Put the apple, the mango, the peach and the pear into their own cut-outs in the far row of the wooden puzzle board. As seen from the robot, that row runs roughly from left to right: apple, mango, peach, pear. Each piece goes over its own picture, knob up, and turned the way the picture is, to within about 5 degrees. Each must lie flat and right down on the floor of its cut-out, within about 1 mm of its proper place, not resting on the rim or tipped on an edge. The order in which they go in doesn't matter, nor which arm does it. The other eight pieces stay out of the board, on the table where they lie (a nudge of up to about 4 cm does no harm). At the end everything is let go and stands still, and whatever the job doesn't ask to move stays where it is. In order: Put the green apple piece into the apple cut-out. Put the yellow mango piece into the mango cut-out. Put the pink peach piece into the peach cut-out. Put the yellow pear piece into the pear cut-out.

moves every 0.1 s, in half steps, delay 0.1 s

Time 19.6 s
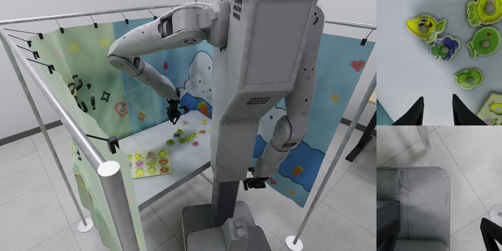C534 R609795500495592538599500511089e610640448 L478714569495600499539502408032e423586514 E517569

R500498504 L472522464501528494500
L482516472500518496500
R501500494 L490518478499516497500e497516468
R502498496 L495520482501516498500e498522469
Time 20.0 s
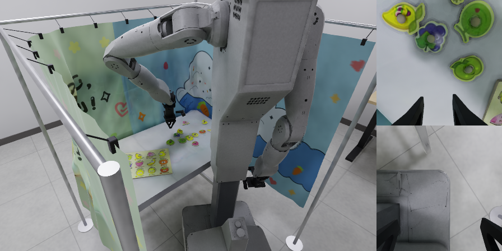C534 R608795501495592538599500511089e610641449 L474717564498600501522501403032e420587509 E517569

L496524479501514498500
L493524471496506498500
L492520483e503522473
L494516493e506528467
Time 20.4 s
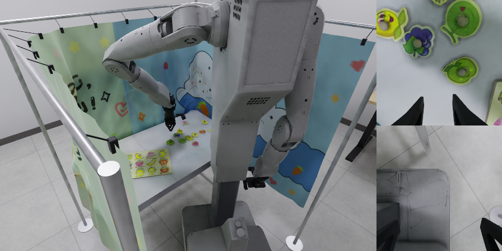C534 R609795501495592538599500511089e610641449 L475720561500600501515501401032e420590505 E517569

L496520485
L494528469
L493520475
L498508495e506520476
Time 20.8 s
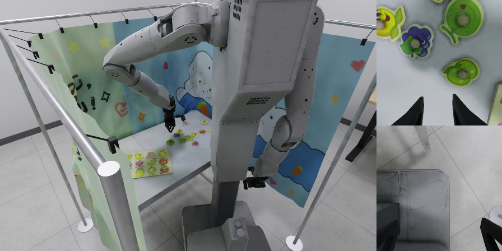C534 R609795501495592538599500511089e610641449 L474723559500600501515501401032e421593501 E517569

Le505516478
L498506495
L494512478
L494508484
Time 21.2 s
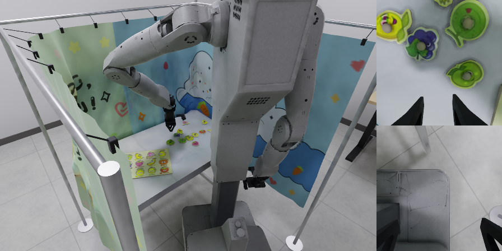C534 R609795501495592538599500511089e610641449 L475723561500600502514502401032e421595499 E517569

L496500500
L498496505
L498496504
hold
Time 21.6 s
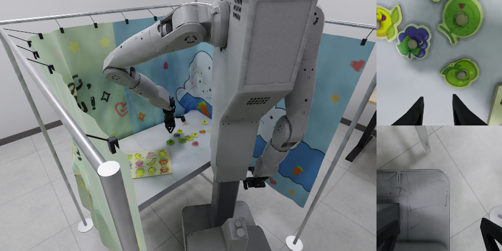C534 R609795501495592538599500511089e610641449 L474724559500600501515501401032e421596499 E517569

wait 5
L501512492
L504526482
L507546470
L515560461e526546470
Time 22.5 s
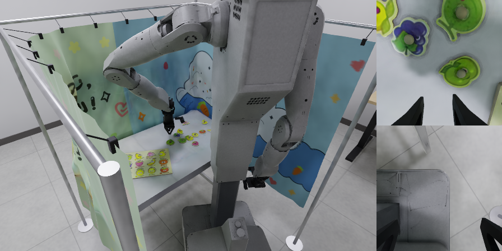C534 R609795501495592538599500511089e610641449 L473727558499600501515501401032e422597497 E517569

L516544470e523542468
L513538471e518534473
L508536471
L506528481
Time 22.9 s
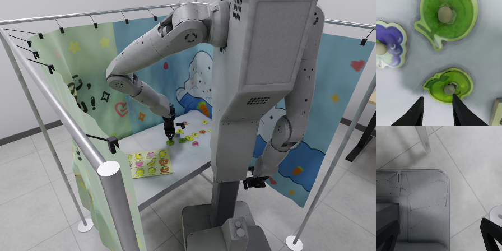C534 R609795501495592538599500511089e610641449 L474735553499600501516501401032e425603493 E517569

L508518492
L508508497
L509504500
L506502501500500500468
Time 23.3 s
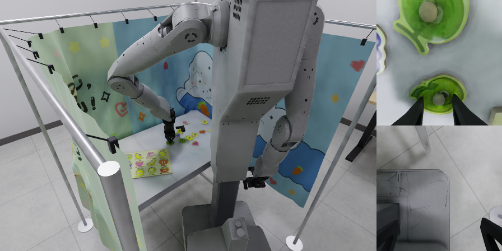C534 R609795501495592538599500511089e610641449 L474738550499600500516500401032e426605492 E517569

L507500503500500500468e505506493
L507498505500500500482e505506493
L507500499500500500489
L505500498500502500489
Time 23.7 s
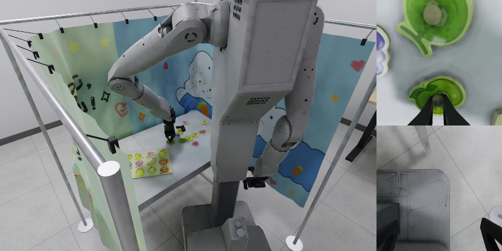C534 R609795501495592538599500511089e610641449 L474739551499600500516500401011e427606492 E517569

L504498502500500500489
L501492503
L498486504
L497476503
L498468504
L495460502
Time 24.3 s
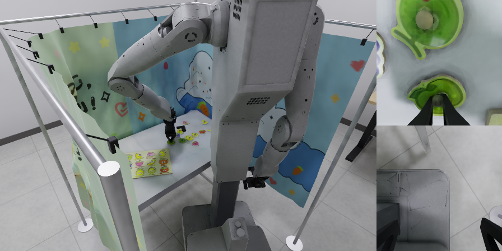C534 R609795501495592538599500511089e610641449 L475737549500600499515499401011e426606491 E517569

L492454503
L494466508
L492482508
L495492507
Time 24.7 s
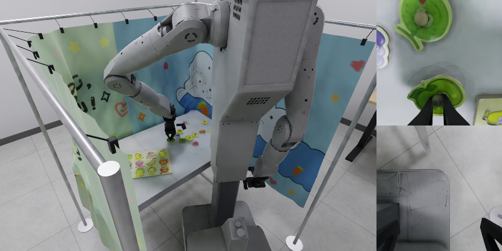C534 R609795501495592538599500511089e610641449 L475732549500600499515499401011e424602490 E517569

L496494505
L498494505
L496494505
L497494503
L498496504
L497496501
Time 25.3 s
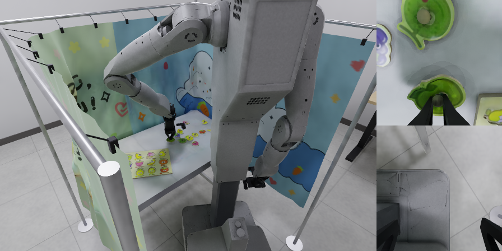C534 R609795501495592538599500511089e610641449 L475732549500600499515499401011e423602490 E517569

L499496502
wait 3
L495480498502496501490
L489464495503490499490
L463468484503484497490
L438482473503480497490
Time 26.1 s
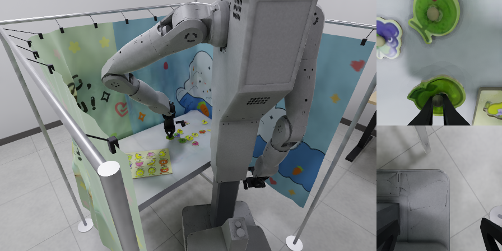C534 R609795501495592538599500511089e610641449 L474727551500600502519502402011e421600488 E517569

L442496463498486499490
L442504453496486498490
L443502462502482496490
L439500464503480497490
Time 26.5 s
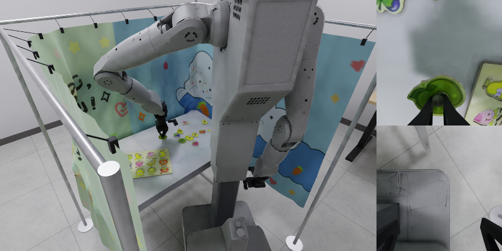C534 R609795501495592538599500511089e610641449 L462725547500600503531503405011e416595482 E517569

L426500459501480498490
L429502458501480498490
L434502462501482498490
L430502460501482498490
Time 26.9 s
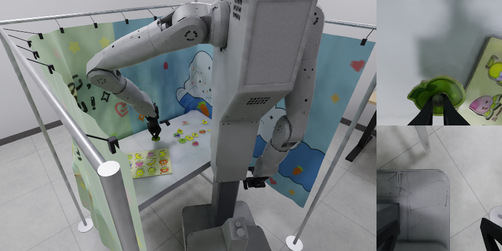C534 R609795501495592538599500511089e610641449 L450724542502600506543504410011e412590475 E517569

L429502462503480499490
L431502463503480499490e488480462
L430504460501482498490e490480463
L431506452501480498490
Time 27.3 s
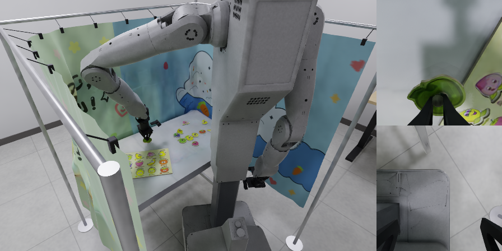C534 R609795501495592538599500511089e610641449 L437724538502600509555506416011e410585469 E517569

L432508450500480500490
L431508452500480500490
L435506458503482499490
L437504464504482500490
